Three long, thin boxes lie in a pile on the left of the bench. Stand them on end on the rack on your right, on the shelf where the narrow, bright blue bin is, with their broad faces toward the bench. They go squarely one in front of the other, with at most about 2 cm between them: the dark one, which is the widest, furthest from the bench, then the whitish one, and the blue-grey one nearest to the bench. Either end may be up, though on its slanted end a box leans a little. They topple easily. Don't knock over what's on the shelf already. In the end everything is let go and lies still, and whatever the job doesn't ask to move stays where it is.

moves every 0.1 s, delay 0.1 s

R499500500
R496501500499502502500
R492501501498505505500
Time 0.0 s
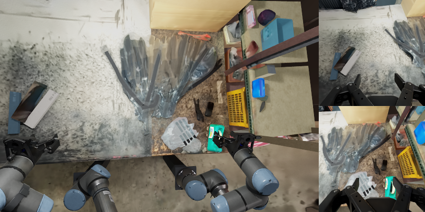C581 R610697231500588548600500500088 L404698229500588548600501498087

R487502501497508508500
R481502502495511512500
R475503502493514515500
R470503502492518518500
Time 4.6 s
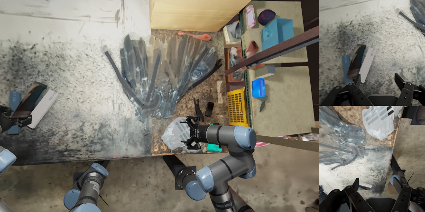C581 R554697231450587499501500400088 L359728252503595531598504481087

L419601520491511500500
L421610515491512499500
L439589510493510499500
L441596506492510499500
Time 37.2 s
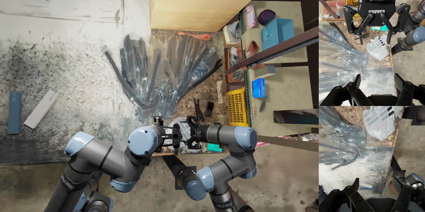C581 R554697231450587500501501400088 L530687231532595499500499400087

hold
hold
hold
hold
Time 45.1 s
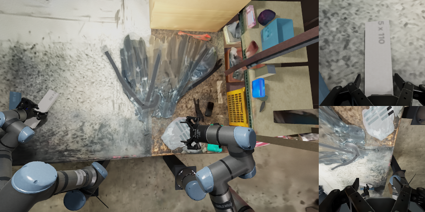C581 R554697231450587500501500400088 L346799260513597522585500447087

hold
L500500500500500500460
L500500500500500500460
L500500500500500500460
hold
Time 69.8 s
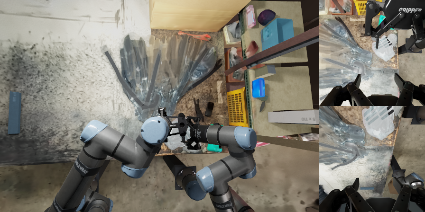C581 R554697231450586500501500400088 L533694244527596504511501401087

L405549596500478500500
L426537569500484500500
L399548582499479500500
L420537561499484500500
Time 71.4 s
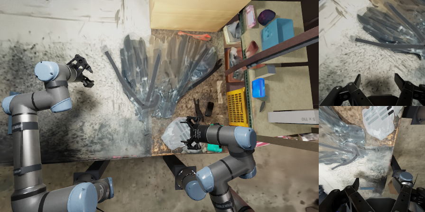C581 R554697231450586500501500400088 L430738304518596520572501430087

L345558484499475501500
L381545484499481500500
L352556467499475500500
L387543471500481500500
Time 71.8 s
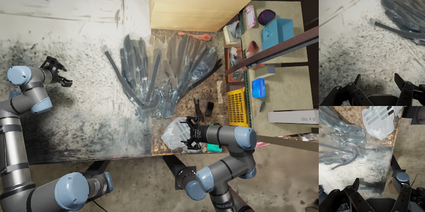C581 R554697231450586500501500400088 L397750304514596523583501445087

L362553454500476500500
L396541461500482500500
L375550443500478500500
L407538454500483500500
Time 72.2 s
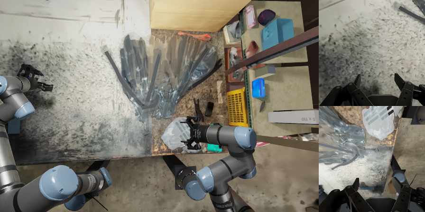C581 R554697231450586500501500400088 L366761296510596525592501461087

L391545437499479500500
L419535450499484500500
L406541434499481500500
L402544423499479500500
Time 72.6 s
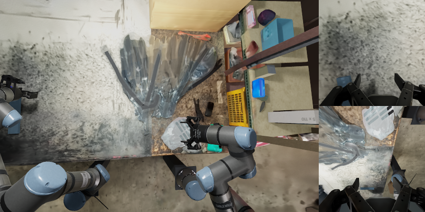C581 R554697231450586500501500400088 L341771285505596526597501476087

L422536435500483500500
L424537430500483500500
L433534431500484500500
L441531436500485500500
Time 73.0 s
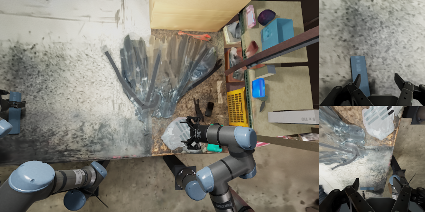C581 R554697231450586500501500400088 L320780269501597526600501491087

L454525448500488500500
L470517464500492500500
L483511478500495499500
L491506488
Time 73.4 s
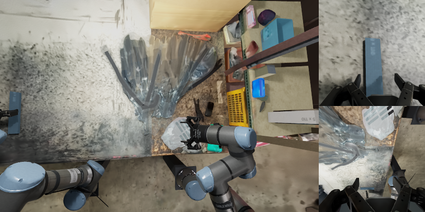C581 R554697231450586500501500400088 L308786257498597526600501501087

L496504494
L498502497
L500502498
hold
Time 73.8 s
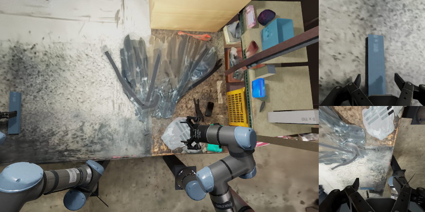C581 R554697231450586500501500400088 L306786255499597526600501503087

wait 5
L500504497
L500508494
L500511492
L500512491
L500512491
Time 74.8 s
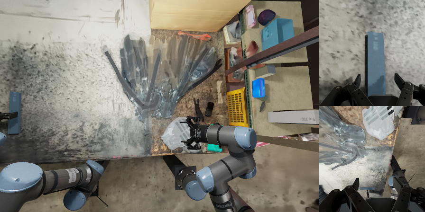C581 R554697231450586500501500400088 L306788253499597526600500503087

L500511491
L499509493
L499509495
L499509498
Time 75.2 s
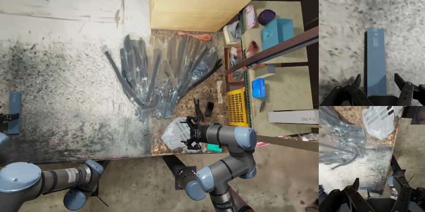C581 R554697231450586500501500400088 L307791251499597526600500503087

L499509500
L499509501
L499508502
L499507502
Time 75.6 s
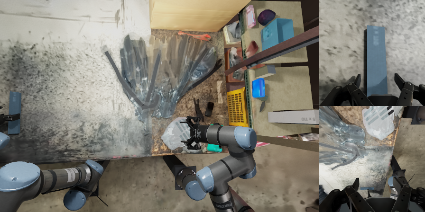C581 R554697231450586500501500400088 L306793251499597526600500503087

L499507502
L499506503
L500505503
L500505502
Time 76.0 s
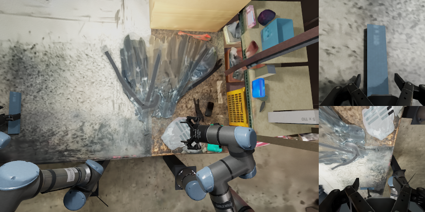C581 R554697231450586500501500400088 L306795251499597526600500503087

L500504502
L499504502
L500504502
L499504502
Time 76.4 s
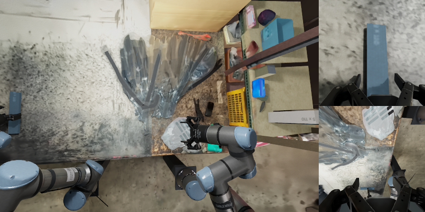C581 R554697231450586500501500400088 L306796251499597526600500503087

L499503502
L499503502
L499503502
L499503502
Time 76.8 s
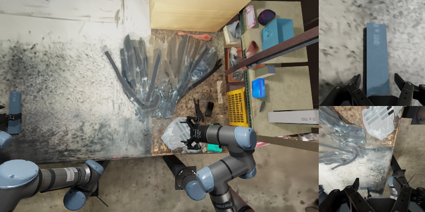C581 R554697231450586500501500400088 L306797252499597526600500503087

L499503502
L499503502
L499502502
hold
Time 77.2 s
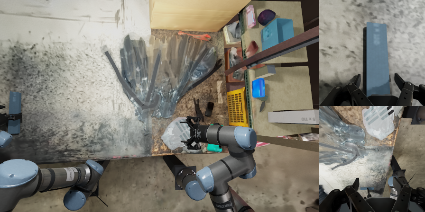C581 R554697231450586500501500400088 L306798252499597526600500503087

hold
hold
hold
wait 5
L501500499499500501460
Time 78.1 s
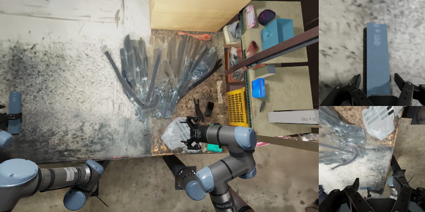C581 R554697231450586500501500400088 L306799252499597526600500503087

L501500499499500500460
L501500499499500500460
hold
L501500500500500500460
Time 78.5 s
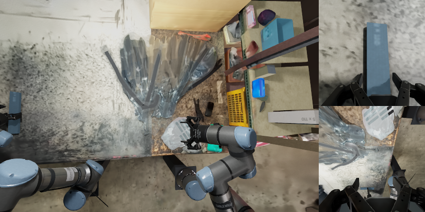C581 R554697231450586500501500400088 L306799252498597525600501503071

L500499500500500500460
L500500500500500500460
L500500500500500500460
L500494500500500500460
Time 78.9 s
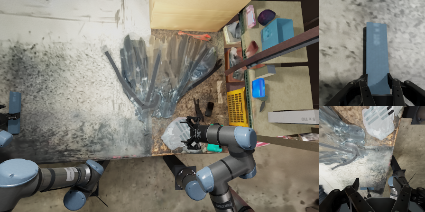C581 R554697231450586500501500400088 L306799252499597525600501503050

L500488500
L500482500
L499477501
L499480501
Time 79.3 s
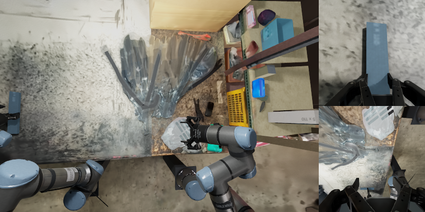C581 R554697231450586500501500400088 L306797252499597525600501503050

L499485501
L499491500
L499495500
L499497500
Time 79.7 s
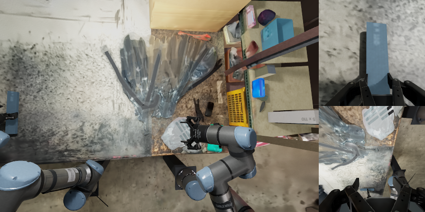C581 R554697231450586500501500400088 L307793252499597525600501503050

L499498500
hold
hold
hold
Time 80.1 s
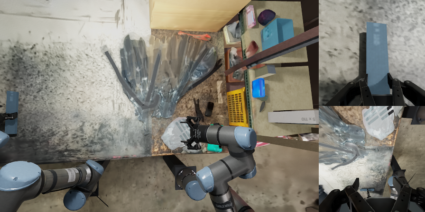C581 R554697231450586500501500400088 L306792252499597525600501503050

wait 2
L503499504
L512495515500503500490
L527488531500507500490
L548480551500512500490
L572470570500517500490
L598461585500522500490
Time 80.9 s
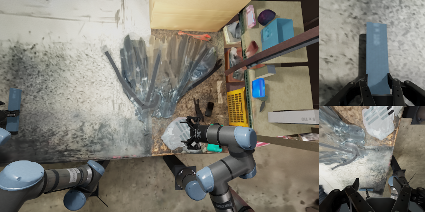C581 R554697231450586500501500400088 L312790259500597525600501498050

L583467570500519500490
L604461576500522500490
L579471555500516500490
L607462564500521500490
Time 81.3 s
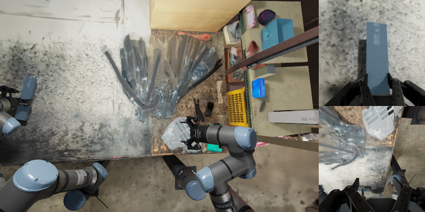C581 R554697231450586500501500400088 L334781276504597525598501481050

L584470547500516499490
L618459556500522499490
L593468541500517499490
L630457547500523499490
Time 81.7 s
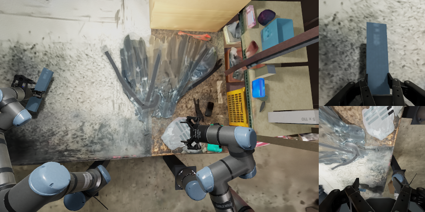C581 R554697231450586500501500400088 L357773289508597524594501466050

L603466534500518500490
L641454535500524500490
L611464524500519500490
L649452520500525500490
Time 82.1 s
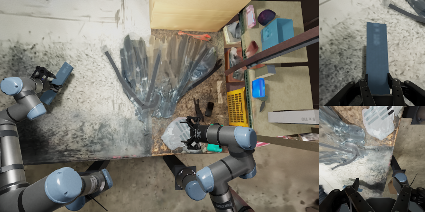C581 R554697231450586500501500400088 L386764298512597522587500450050

L616463513500519500490
L653451504500525500490
L619462500500519500490
L653451487500525499490
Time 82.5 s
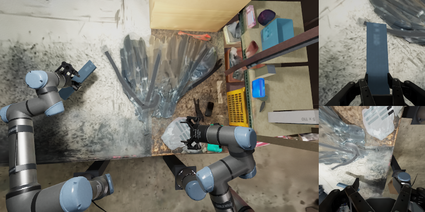C581 R554697231450586500501500400088 L418754301516597520576501435050

L618462486500520499490
L650451470500525499490
L615462473500520500490
L643452455500525500490
